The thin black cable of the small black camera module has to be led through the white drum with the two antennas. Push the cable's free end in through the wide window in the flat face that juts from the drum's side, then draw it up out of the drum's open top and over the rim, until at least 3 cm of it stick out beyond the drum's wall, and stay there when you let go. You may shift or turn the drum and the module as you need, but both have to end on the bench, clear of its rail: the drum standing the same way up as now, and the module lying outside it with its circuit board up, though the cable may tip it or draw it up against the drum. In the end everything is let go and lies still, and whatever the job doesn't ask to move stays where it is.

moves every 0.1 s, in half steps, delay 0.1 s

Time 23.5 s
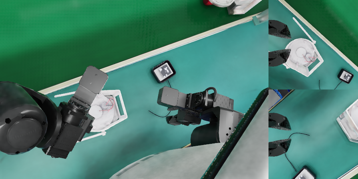C569 R597698265499600500523500597023e644618207 L520678264525594523584490447029e433587223

L493492504507536496496
L492492506509536496500
L494492507509536496500e491492487
L495494503509536496500e491494485
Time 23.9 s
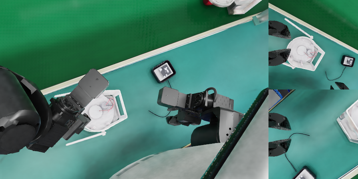C569 R597698265499600500523500597023e644618207 L519677265534592520567491426026e432583222

L497492503507534496500
L496492499507534496500
L495494503509536496500
L496494501507536496500
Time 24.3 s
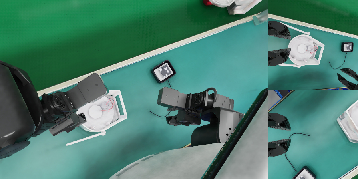C569 R597698265499600500522500597023e644618206 L519676266541590516548494412026e430581220

L496494501507536496500
L496494501507536496500
L494496499507536496500
L493496502507534496500e493492488
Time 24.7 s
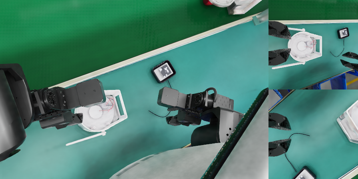C569 R597698265499600500522500597023e644618206 L519674266549587508518498402026e429577219

L492500500505518497500e495500488
hold
hold
hold
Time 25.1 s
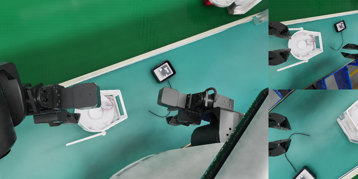C569 R597698265499600500522500597023e644618206 L518674266550586505510500401026e428576218

hold
R498522500500500500494
R498540500500500500494
R499532498498500500495
R498526501500500500492
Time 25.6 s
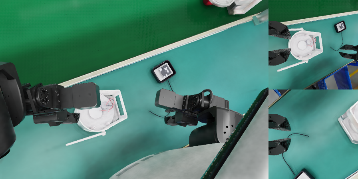C569 R597703265500600499522501598018e643618206 L518674266550586506511500401026e428576218

R495528503500502500493
R496528499500502500494
R496522501
R496512499e501504511
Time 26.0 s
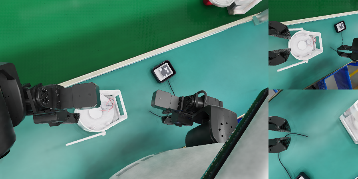C569 R597709265500600500522500597011e641619206 L518674266550586506511500401026e428576217

R498510501e503504513
R497510503
R498512501
R498510501
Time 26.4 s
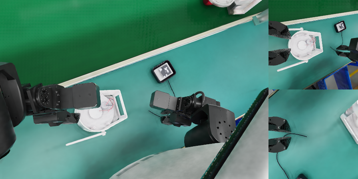C569 R597711265500600500522500597010e642619207 L518674266550586505511500401026e428576217

R498508501
R498506501
R498506501
R498506501
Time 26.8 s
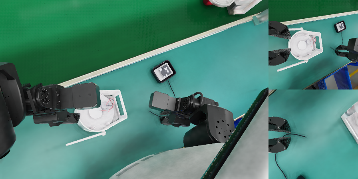C569 R597712264500600500522500597010e641620207 L518674266550586505511500401026e428576217

R497506503e503504511
R497504503e503504513
R497504503
hold
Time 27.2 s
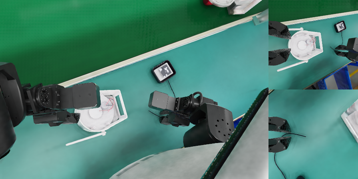C569 R597712265499600500523500597010e642620208 L518674266550586505511500401026e428576217

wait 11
R499504498
R499506498
R498506500
R499506498
R499506498
R499506498
R499506498
R499506498
R499506498
R499506498
R499506498
R499506498
R499506498
R499506498
R499506498
R499506498498500500491
R499506498498500500491
R499504496498500500495
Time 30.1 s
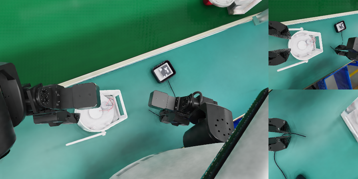C569 R597712266500600501523499597001e642620208 L518674266550586505511500401026e428576217

R498504491
R498504491
R498504491
R498504491
R498504491
R498504491
R498504491
R498504491
R498504491
R498504491
R498504491
R498504491
R498504491
R498504491
R498504491
R498504491
R486488497498500500504
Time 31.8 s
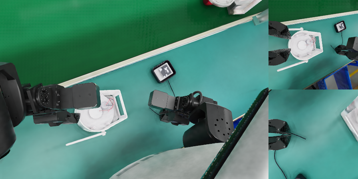C569 R597712266500600501523499597001e642620209 L518674266550586505511500401026e428576217

R477470500
R463470515500486508500
R461482517498476516500
R466490518498470516500
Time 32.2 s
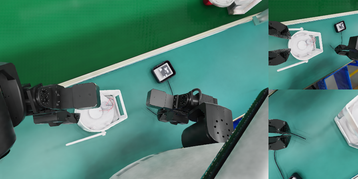C569 R591708266495600498514503599001e644620212 L518674266550586505511500401026e428576217

R468494521500470516500
R466496520499470518500
R467496523499470518500
R469496523500468516500
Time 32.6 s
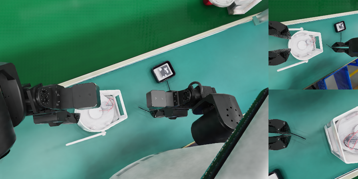C569 R583707269482598494491505599001e649618218 L518674266550586505511500401026e428576217

R467496523500468516500
R469498523500472515500
R476498521501478513500
R481498518499482510500
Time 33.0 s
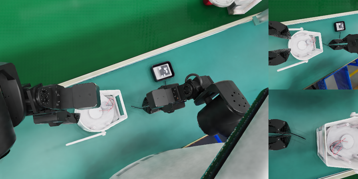C569 R576706272473595488470503595001e652617224 L518674266550586505511500401026e428576217

R490500514499490504500
R493500513501492504500
R488500507500490506500
R491500510501490504500
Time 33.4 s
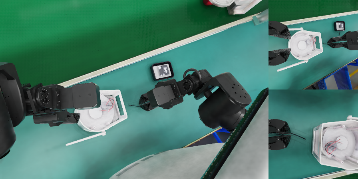C569 R574706273469594485462502593001e653617228 L518674266550586505511500401026e428576217

R491498512501490504500
R490498508499490504500
R490500508499492504500
R490500508499494504500
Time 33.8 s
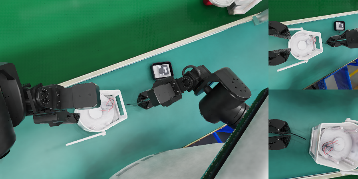C569 R572706275468593483456501590001e653617231 L518674266550586505511500401026e428576217

R495500503
hold
hold
hold
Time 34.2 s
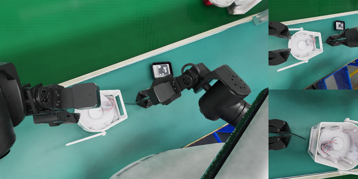C569 R571706275467593483455501589001e653618232 L518674266550586505511500401026e429576219

R480500491498500508500 L524512504499502504500
R461500482495502513500 L546524506500506508500
R457500481489502520500 L562528508500510508500
R458500485487502528500 L560528507498508508500
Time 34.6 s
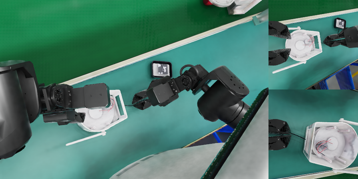C569 R565706271459588478455501589001e652619231 L525678267546589504508500400026e434579226

R466500495486502530500 L560530509500506508495
R470498496484502531500 L562528510500508508495
R471498499487502528500 L561530505498508508500
R475500500488502522500 L558530509500508508500e562540547
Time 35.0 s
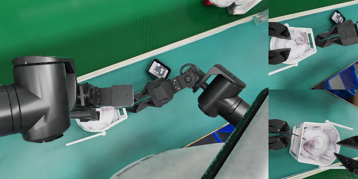C569 R558705270441575470455500589001e650620232 L536684268541591501503500400022e444585238

R474498497489502520500 L550534507500506506500e555542535
R474498496491502520500 L547534504499504504500
R484500496495500513500 L524522502
R494504499 L516522502
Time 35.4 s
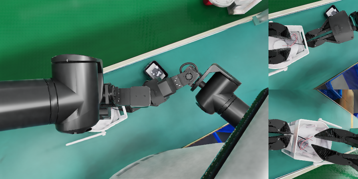C569 R554704269431564466455500590001e648622233 L544690269538592500500500400021e453591244

L512528503
L517528498
L511516499
L508514502
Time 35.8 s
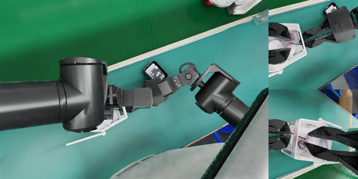C569 R554704269431564466455500589001e647623233 L546694269538593500500500400021e455594245

L506514501
L509514498
L508512500
L506512501
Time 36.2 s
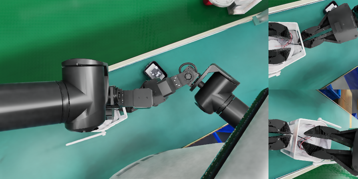C569 R553704269431564466455500589001e647623233 L547697269538593500500500400021e457596245

L506512501
L506512500e506516493
L506508500e504516493
L502504499
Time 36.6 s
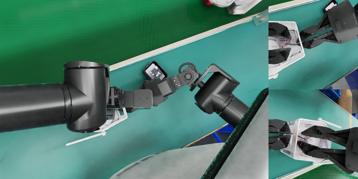C569 R553704269431564466455500589001e647623233 L548699269538593500500500400021e458597245

hold
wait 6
L498498501
L497494503
L497496503500500500494
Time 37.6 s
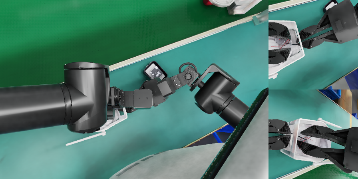C569 R553704269431564466455500589001e647623233 L548699269538593500500500400021e458598244

L500496502500500500494
L500498500500500500489
L502498500500500500490
L502498500502500500492
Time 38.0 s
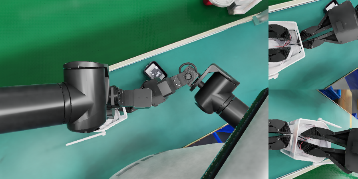C569 R553704269431564466455500589001e647623233 L548699270537593500500499400013e458598244

L502498500502500500494
L502498499500502498495
hold
L501498504
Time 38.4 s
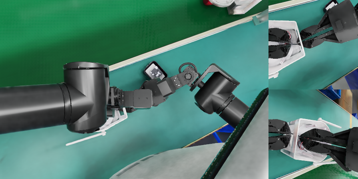C569 R553704269431564466455500589001e647623233 L548699269538593499500499400002e458598244

L501498504
L501498504
R500498500498500500514 L501498504500500500504
R500498500498500500510
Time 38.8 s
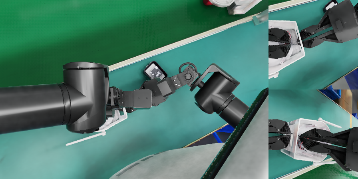C569 R553704269431564466455500589003e647623233 L548699269538593500500500400002e458598244

R500500500500500500507
L499502496
L499502496
L499502496
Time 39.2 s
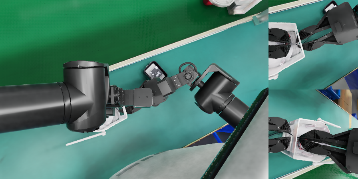C569 R553704269431564466455500589010e647623233 L548699270538593500500500400001e457597244

hold
R517490506 L488486497499506498500
R532478510 L477470494500512494500
R548466514 L465462501502514492500
R551460511 L461462498500514492500
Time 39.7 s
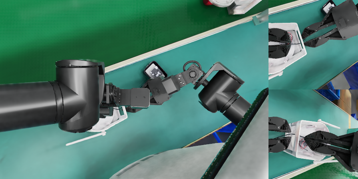C569 R558700270431564465455500589010e651620233 L545694269542591497493500400001e453593243

R554452506500500498512 L461470498500510492500
R553448501500500498512 L461478500500506492500
R556448498500500498509 L462484496498504491500
R535470499 L474490497
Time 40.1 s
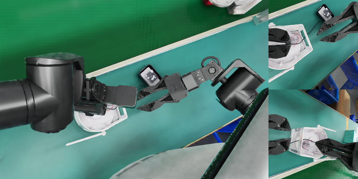C569 R568690271431564465455500589020e658613231 L538689269547588493486500401001e445587238

R535468499500500498510 L468494498500500494500
R544454497500500500510 L460492494499502487500
R556446500500500500507 L441494497497498487500
R535468499 L459500500498496493500e471502460
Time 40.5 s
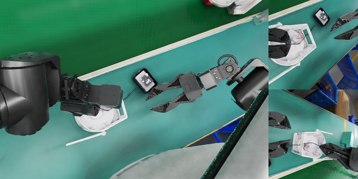C569 R576682270431564465455500589029e662607228 L532687268554584492485500401001e438585231

R514490502 L451498500498498491500e471504451
L442492493498500483500
L440500501499496489500
L442502500497496487500
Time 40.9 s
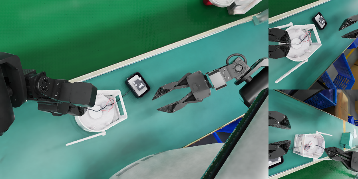C569 R577681271431564465456501590029e664604227 L521686268560579492486500401001e433585222

L441494497497498481500
L431502513495502486500
L450502526497510489500
L476500544501522496500
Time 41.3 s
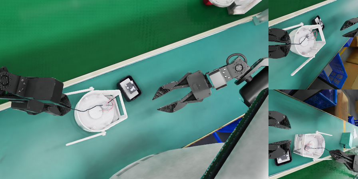C569 R577680271431564465455500590029e664604227 L512684269569571486481500402001e432586220

L488504548501530502500
L503500554503530503500
L505502553503524503500
L506504543503520503500
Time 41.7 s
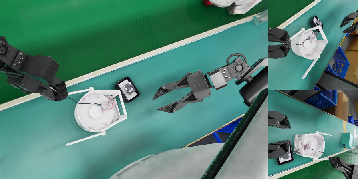C569 R577680271431564465455500589029e664604227 L510685278564572473461500408001e439589230

L504504524501512502500
L503504519500510502500
L504502517500510500500e526520519
L507500522502510500500e527518517
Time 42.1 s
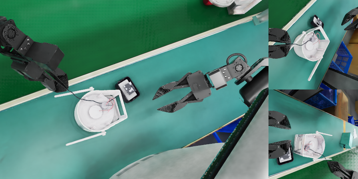C569 R577680271431564465455500589029e664604227 L511685282560574468453500412001e446591237

L506502518500508500500
L507500514500506500500
L505502512500504500500
L503500511500506500500
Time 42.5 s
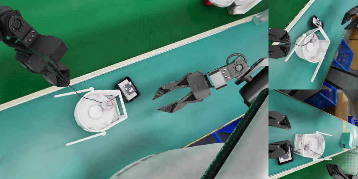C569 R577680271431564465455500589029e664604227 L511685285557574465448500414001e450594240

L503500511500506500500
L503500511
L502502507
hold
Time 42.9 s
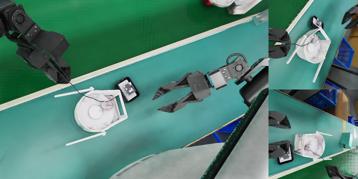C569 R577680271431564465455500589029e664604227 L511686287556574464446500416001e453595242

hold
hold
hold
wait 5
L500500500500502500525
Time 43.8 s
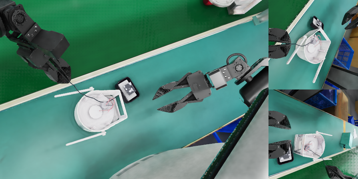C569 R577680271431564465455500589029e664604227 L512686287557574464446500416001e453595242

L500500500500502500525
L502500500500500500520
L500500500500500500509
hold
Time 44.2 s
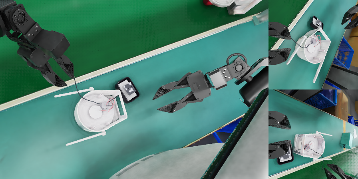C569 R577680271431564465455500589029e664604227 L512686287556574463446500416025e454595243

hold
hold
hold
L490478506
L480458513
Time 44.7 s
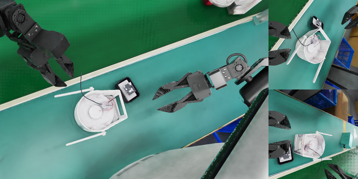C569 R577680271431564465455500589029e664604227 L512685287556574463445500416026e453595243

L472446522
L472448522
L472448520
L472448522
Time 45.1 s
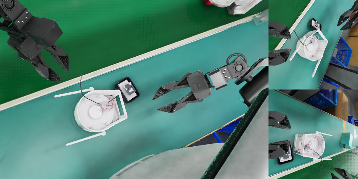C569 R577680271431564465455500589029e664604227 L506674290556574463445499416026e450590242

L482468514
L494488509
hold
hold
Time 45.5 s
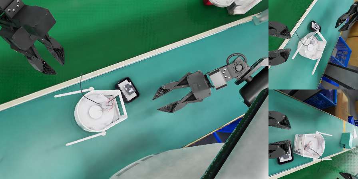C569 R577680271431564465455500589029e664604227 L504670292556574463445500416026e449588242

hold
hold
hold
hold
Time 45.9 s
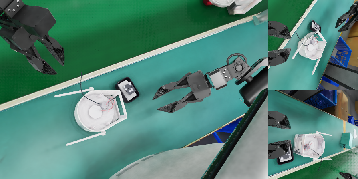C569 R577680271431564465455500589029e664604227 L504670292556574463446500416026e449588242

hold
hold
hold
hold
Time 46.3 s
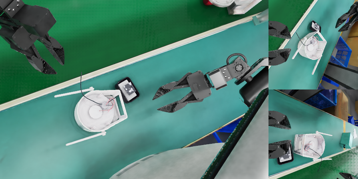C569 R577680271431564465455500589029e664604227 L504670292556574463446500416026e449588242

hold
hold
hold
hold
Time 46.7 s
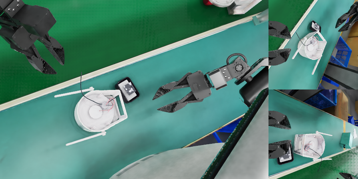C569 R577680271431564465455500589029e664604227 L504670292556574463446500416026e449588242

done
